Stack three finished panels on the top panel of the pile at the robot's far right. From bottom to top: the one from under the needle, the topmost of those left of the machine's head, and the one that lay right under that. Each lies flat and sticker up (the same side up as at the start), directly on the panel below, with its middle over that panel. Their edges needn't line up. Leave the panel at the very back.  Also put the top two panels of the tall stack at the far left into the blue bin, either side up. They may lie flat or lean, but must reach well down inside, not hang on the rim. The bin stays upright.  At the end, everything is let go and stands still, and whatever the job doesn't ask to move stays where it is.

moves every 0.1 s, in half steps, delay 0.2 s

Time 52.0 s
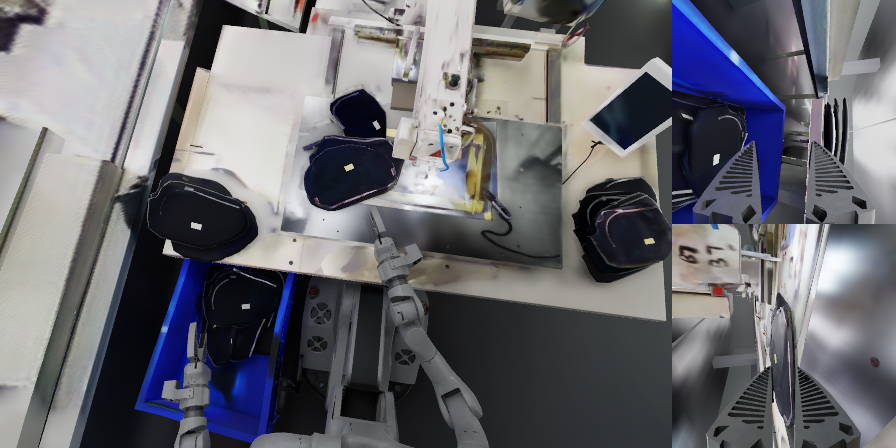C575 R524801341476527593507596474033e575807187 L378831247484537591494407537083e437757111

R492492508
R493492506504498499500
R493492506
R491494505
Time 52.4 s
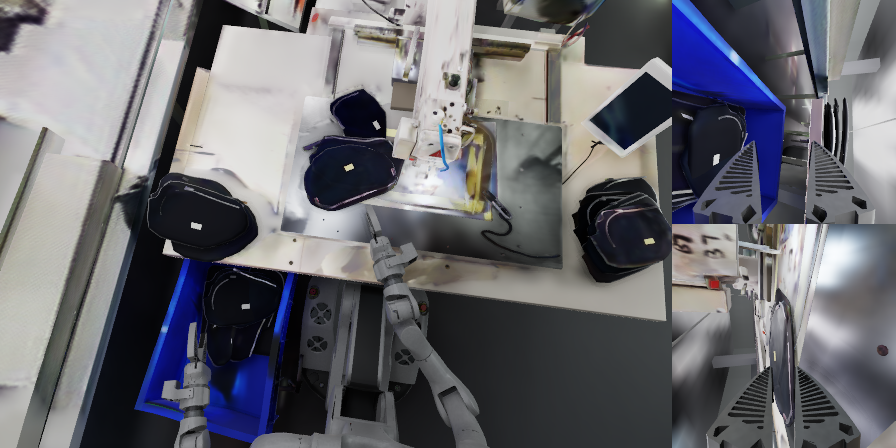C575 R521801342476527593507596474033e573807188 L378831247484537591494407537083e437757111

R493494504
R497492503
R501490502
R501490502
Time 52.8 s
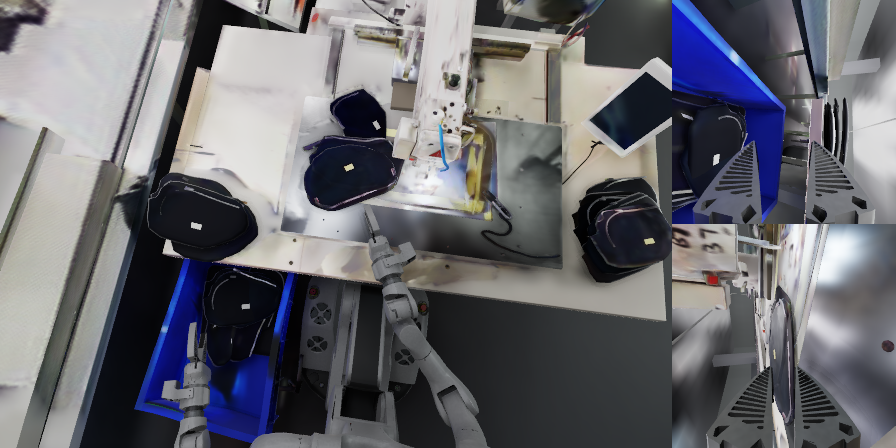C575 R520802342475527593507596474033e572807188 L378831247484537591494407537083e437757111

R501490502
R501490502
R501492502
R501494502
R501496502
hold
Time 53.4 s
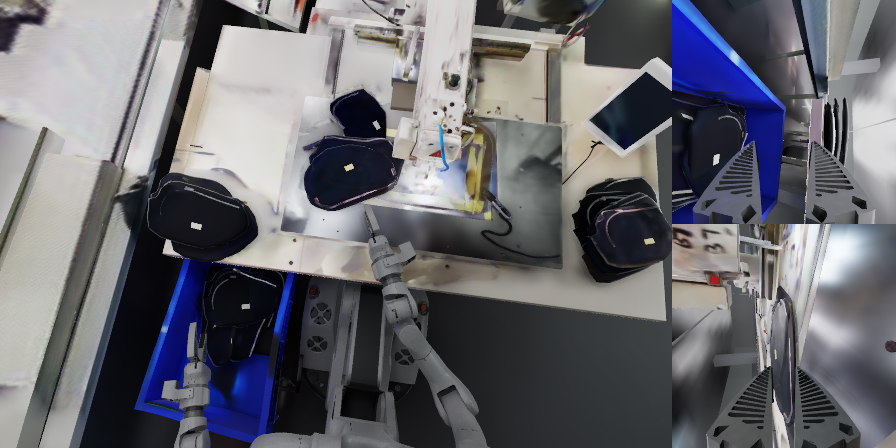C575 R520801343475526593507597475033e572807188 L378831247484537591494407537083e437757111

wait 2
R498510515
R493522529
R490524534
R488520532
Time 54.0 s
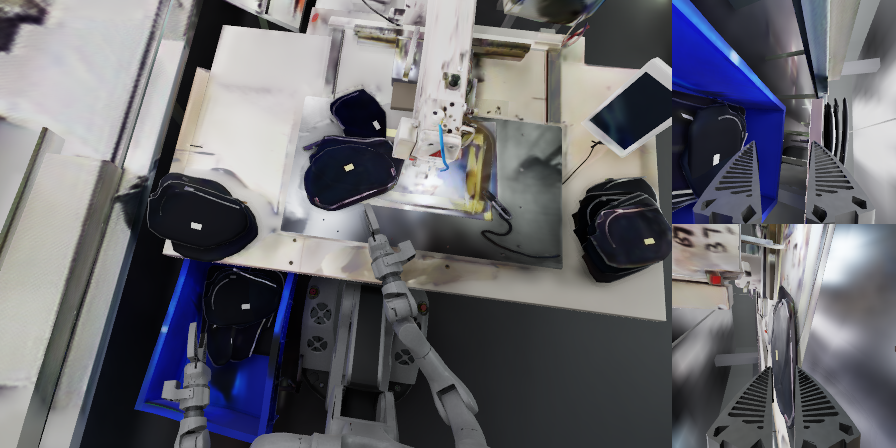C575 R520802345476525594508597476033e572807189 L378831247484537591494407537083e437757111

R487510528
R488506526
R488502526
R488502526
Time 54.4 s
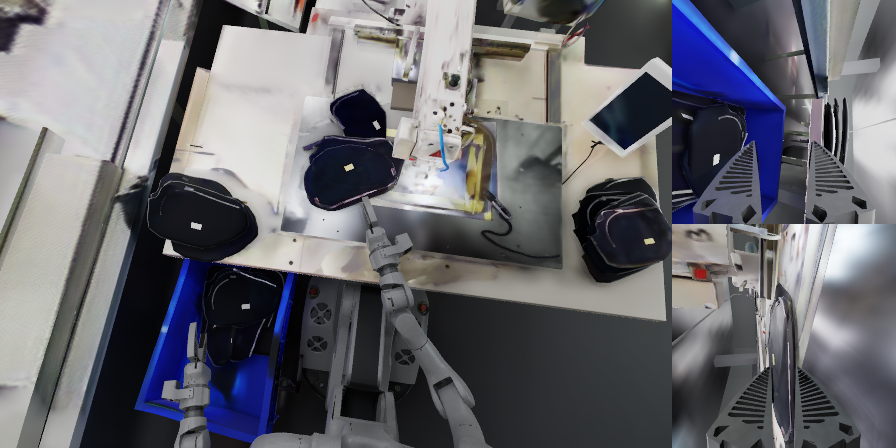C575 R518804351476525594508597476033e569806194 L378831247484537591494407537083e437757111

R488502524
R488502524
R492500515503500503489
R493498504505500505489
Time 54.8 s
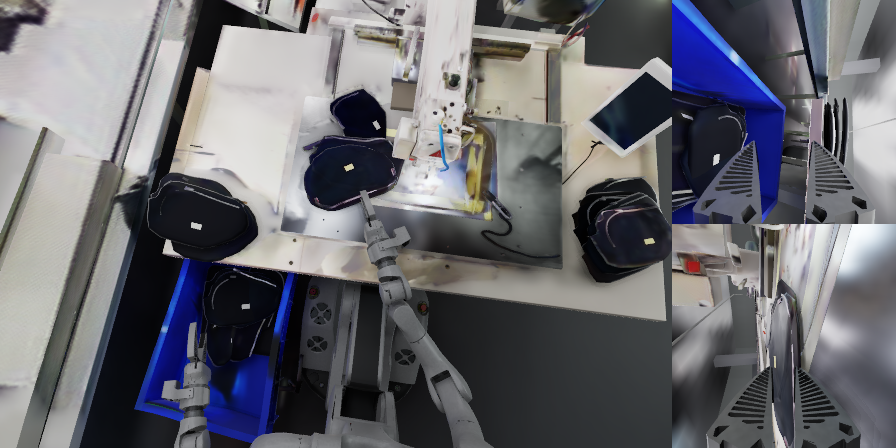C575 R517805356476525594508597476033e568804198 L378831247484537591494407537083e437757111

R495504497507498504484
R497510495507498502491
R499514496505500503486
R499512496505500503491
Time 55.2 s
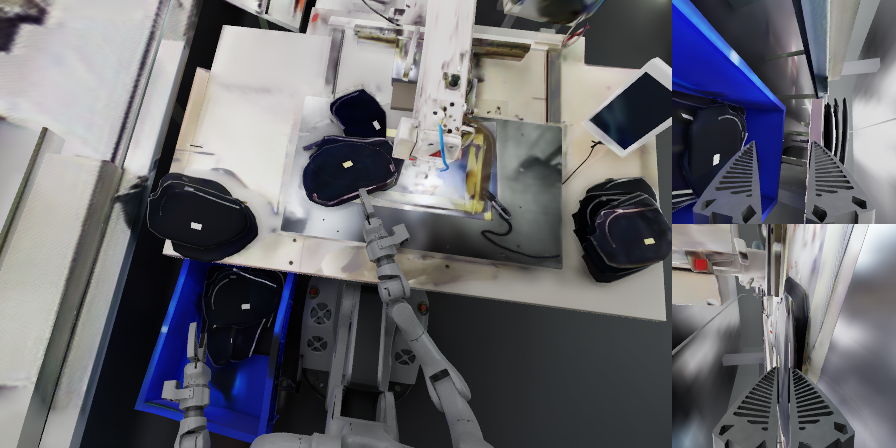C575 R516802358475519595506598482012e567804198 L378831247484537591494407537083e437757111

R499490488512500505500
R499468482518500505500
R503460456511498503500
R506460432504498501499e511518441
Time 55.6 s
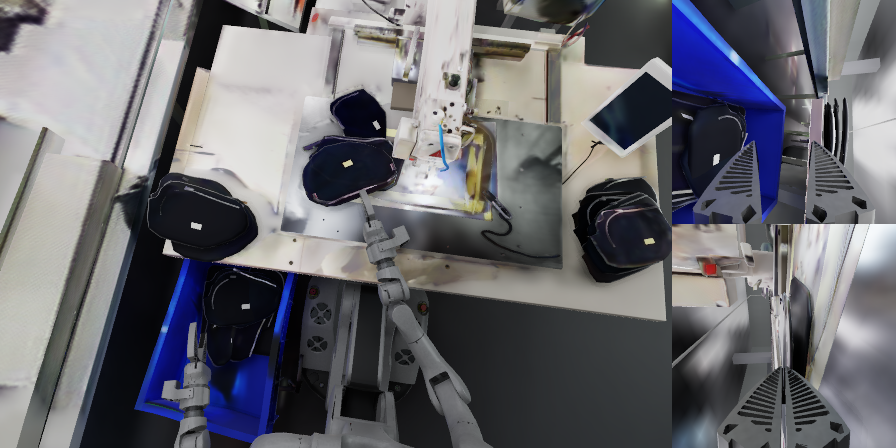C575 R516799358475510596503599490001e567805195 L378831247484537591494407537083e437757111

R509460419501498502499e511518433
R508466415499496502499
R510464414
R512464416500498500499
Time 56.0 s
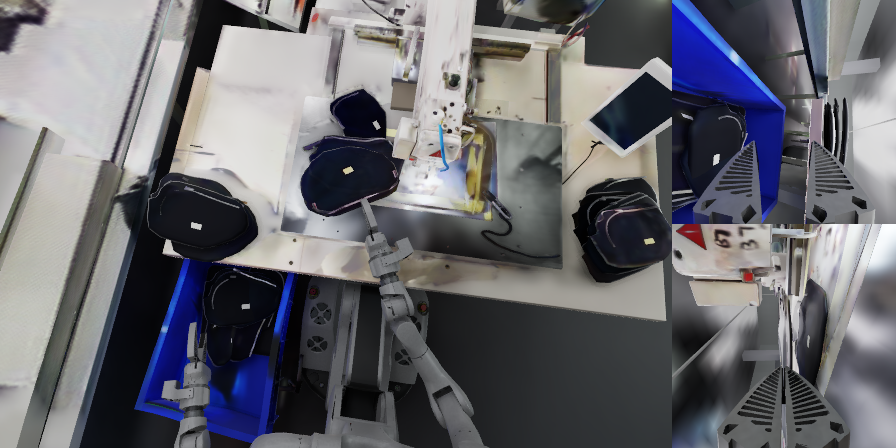C575 R516788345473505596502600495001e570808185 L378831247484537591494407537083e437757111

R513462418
R515462417500498500499
R513460418
R513462418500498500499e507500434
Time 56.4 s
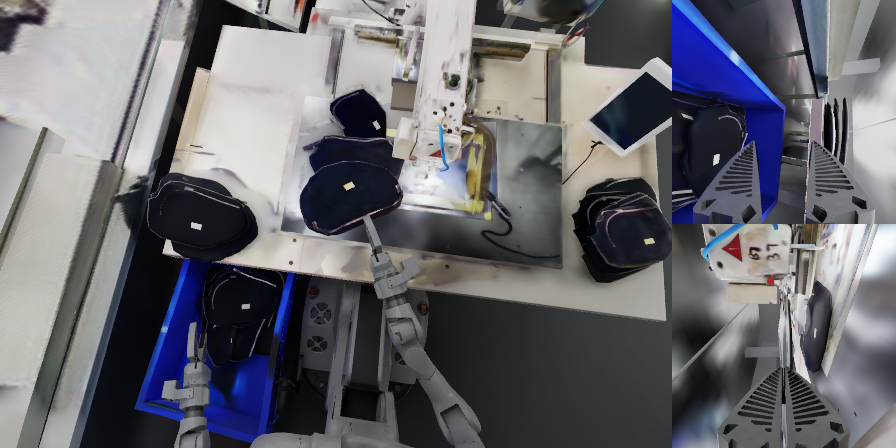C575 R517778328470504595502600497001e574809174 L378831247484537591494407537083e437757111

R509480450e498500455
R501504481
R501510498
R502506499
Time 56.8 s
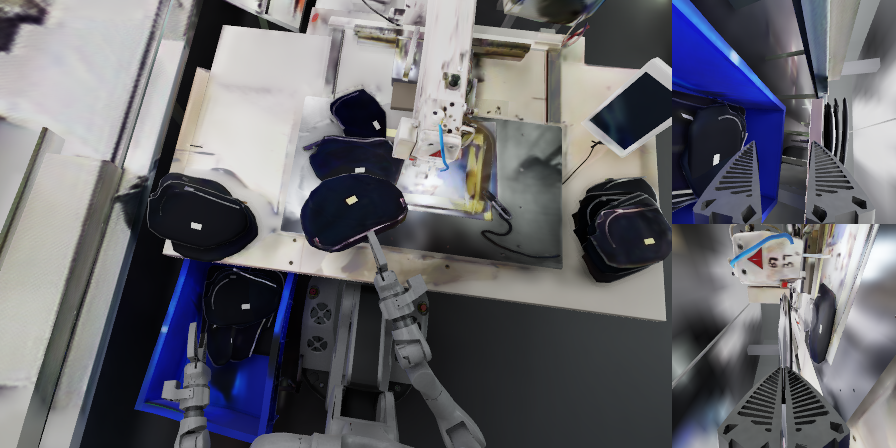C575 R519771316469502595502600498001e576809165 L378831247484537591494407537083e437757111

R502506499
R502506499
R502504499
hold
hold
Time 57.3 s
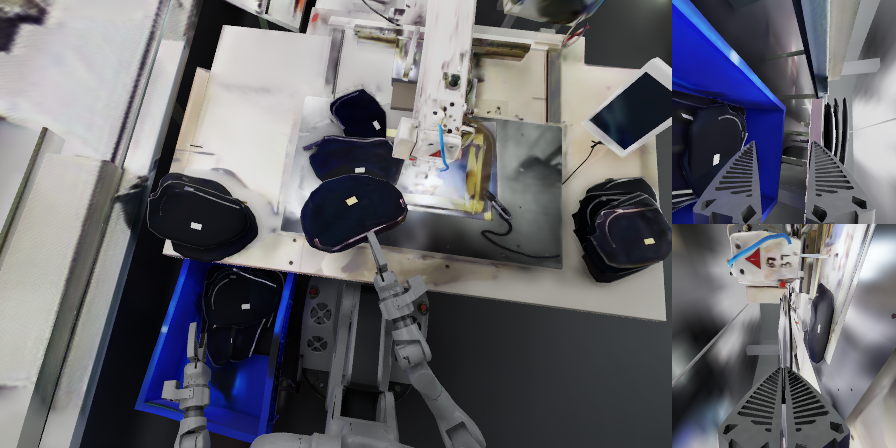C575 R519772316469503595502600497001e576809164 L378831247484537591494407537083e437757111

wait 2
R529502492500504500500
R558504486500508500500
R570508481501508502500
R546510486
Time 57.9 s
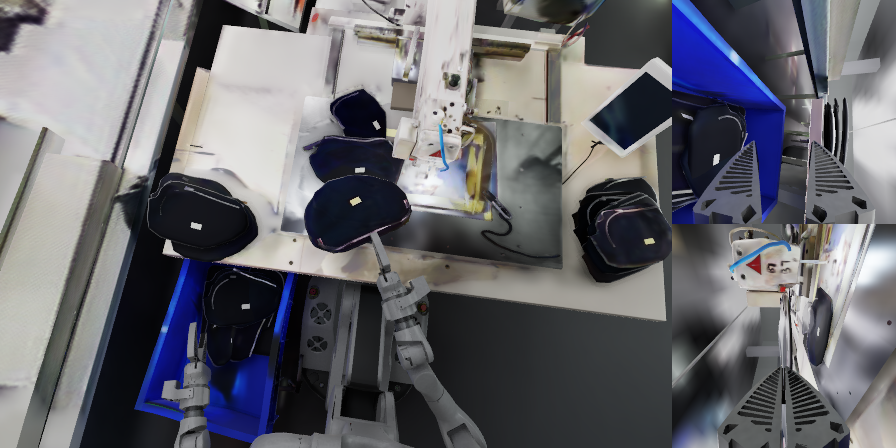C575 R524772315471503596502600497001e577809163 L378831247484537591494407537083e437757111

R545510484498506501500
R560508484498508501500e513492463
R570508481498510501500
R541510485
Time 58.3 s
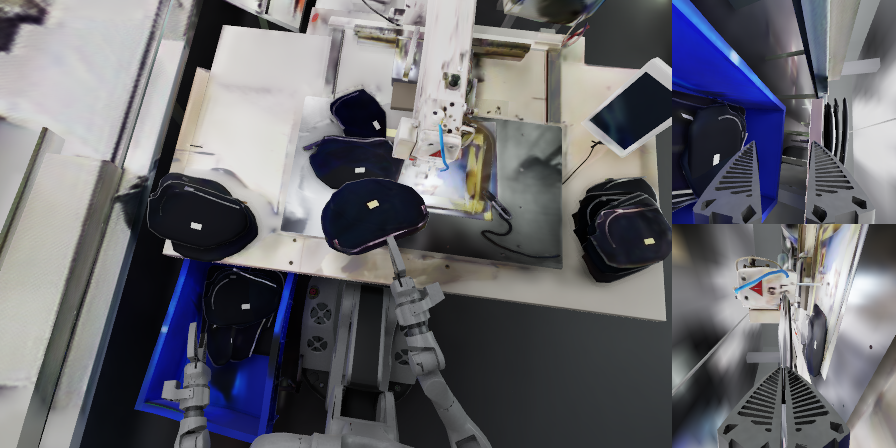C575 R534772312475503597502600498001e582808157 L378831247484537591494407537083e437757111

R541508485501504502500
R560506484501508502500
R567510480498510501500
R543508484498506501500
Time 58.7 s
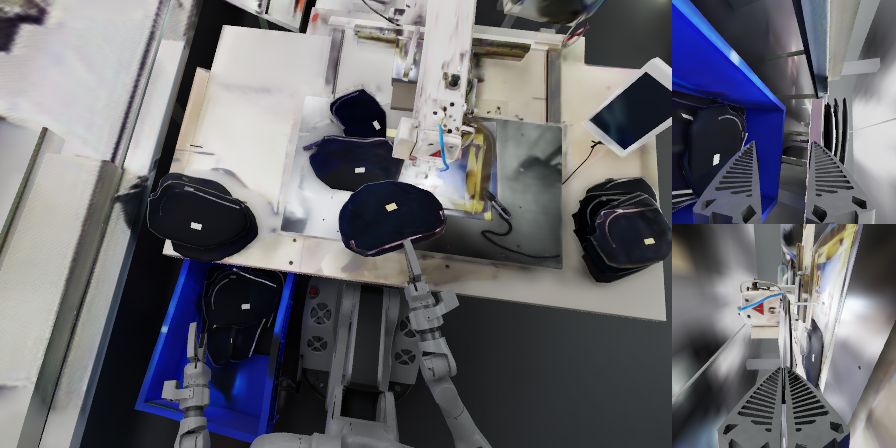C575 R547773309482503598502600498001e585806150 L378831247484537591494407537083e437757111

R544510486499506502500
R560508484501508502500
R569510479500508500500
R544510486
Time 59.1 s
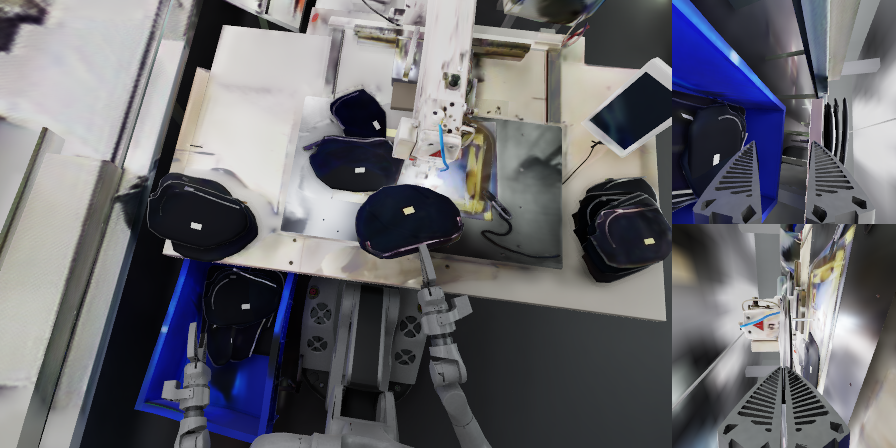C575 R559774306487503599502600497001e588803143 L378831247484537591494407537083e437757111

R542510487498506501500e501490475
R558506484499508502500e498488469
R566508482499508502500
R542508487
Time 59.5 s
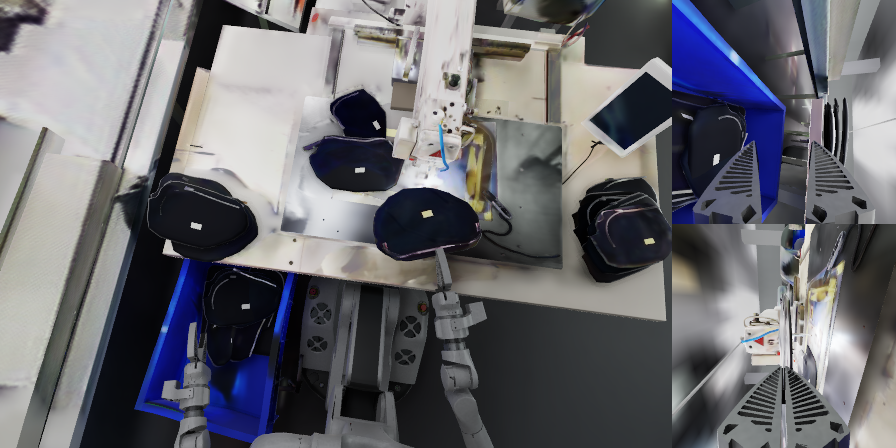C575 R570775304492503600502600497001e591800138 L378831247484537591494407537083e437757111

R541508489501506502500
R557506489501508502500
R571510487499510502500
R545510490
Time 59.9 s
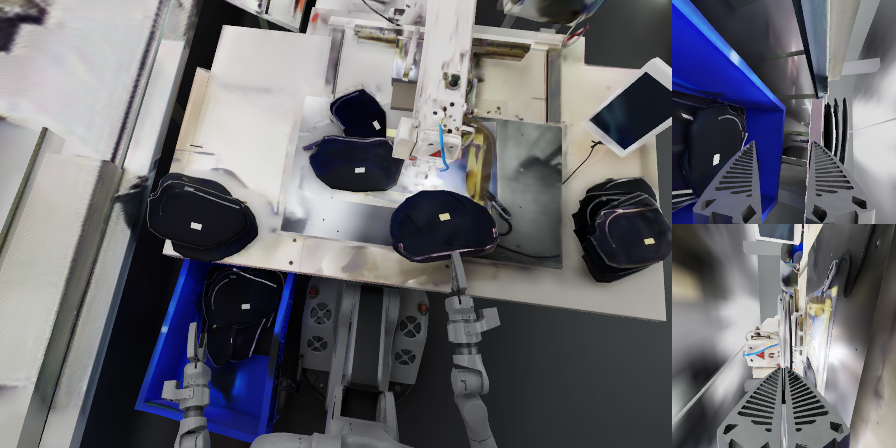C575 R583775301498502600501600498001e592798133 L378831247484537591494407537083e437757111

R544510492498504501500
R561508494500508500500
R570510491500510500500
R546508494499506502500
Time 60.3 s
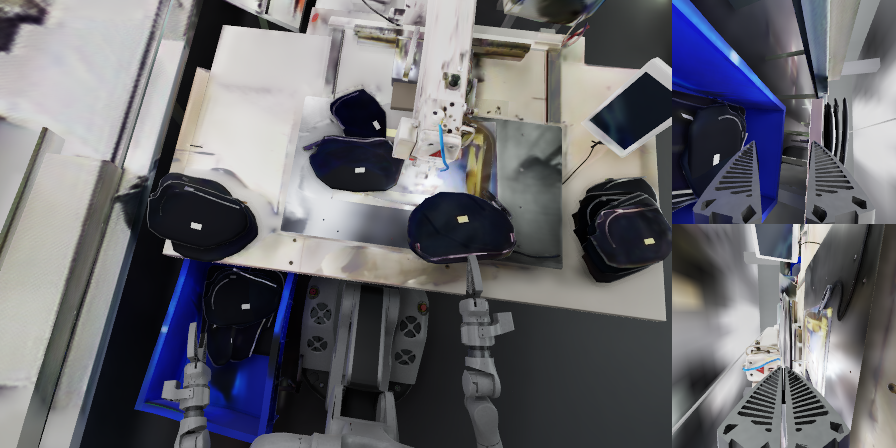C575 R595776299503503600501600497001e592796130 L378831247484537591494407537083e437757111

R545508496499506502500
R561508496501508502500
R573508495500510500500
R547508498498506501500
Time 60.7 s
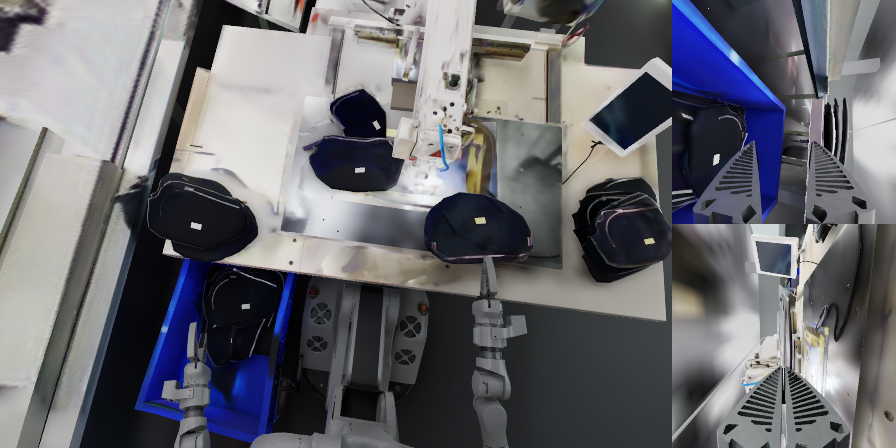C575 R607776298509503600501600497001e593795129 L378831247484537591494407537083e437757111

R546506500501506502500
R562504500501508502500e497508511
R575504500501510502500
R548500501501506502500
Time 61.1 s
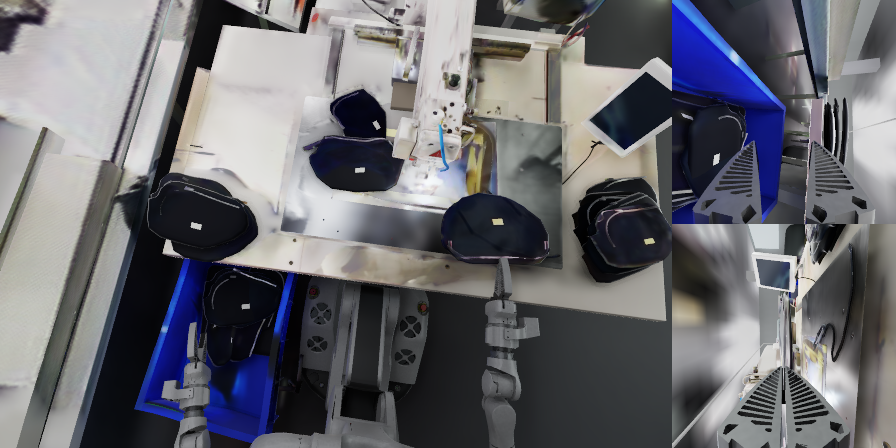C575 R618778297514503599501600497001e594794129 L378831247484537591494407537083e437757111

R549500503501506502500
R563500504500508500500
R574500505500510500500
R547498504502506501500
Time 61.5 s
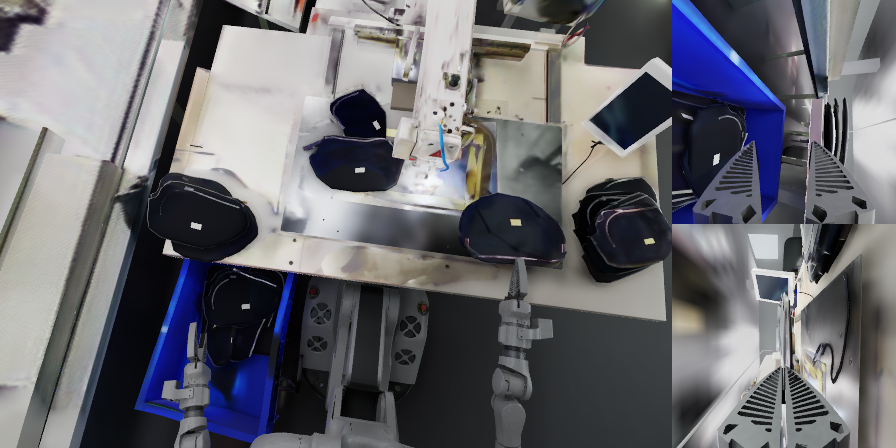C575 R631779297520504598500600496001e594795131 L378831247484537591494407537083e437757111

R549498503502506501500
R563498504501508502500
R574498505500510500500
R549498505502506499500
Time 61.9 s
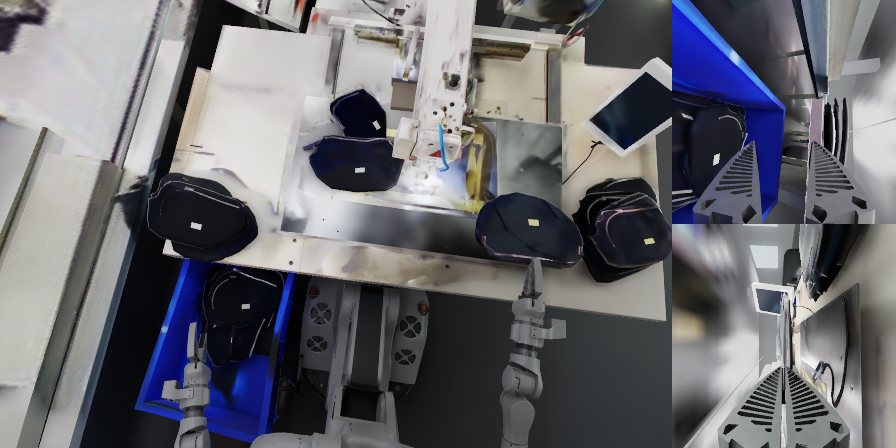C575 R643779297526504597500600496001e596796133 L378831247484537591494407537083e437757111

R549498505502506501500
R563496504502508501500
R574494505502510499500
R549494505502508499500
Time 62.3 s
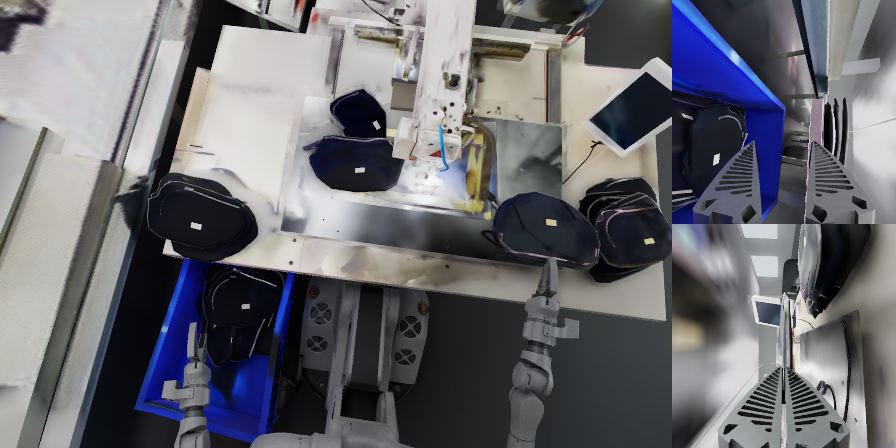C575 R653780297530504595500600496001e598796136 L378831247484537591494407537083e437757111

R551494505502508501500
R567496503501508502500
R577496502501510502500
R549496505502506499500e505508528
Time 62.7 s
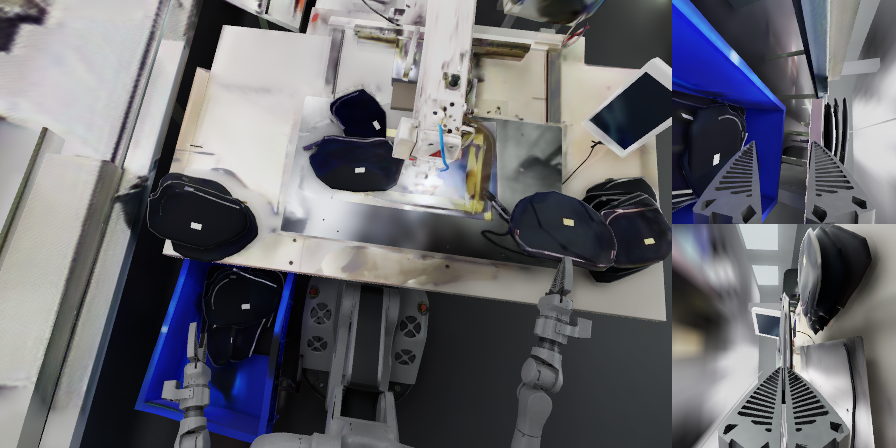C575 R667780297536504593500600496001e601797141 L378831247484537591494407537083e437757111

R551496505502508499500e503508528
R565498503502510501500
R577496502502510499500
R554492502502508499500
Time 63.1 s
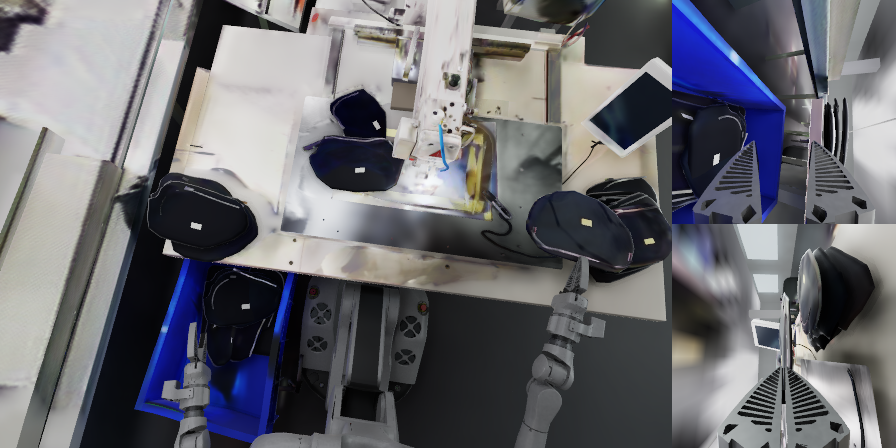C575 R677780298541504591499600496001e603798145 L378831247484537591494407537083e437757111

R551492505502506501500
R566496505501508502500
R578496504502510499500
R551492505502508499500
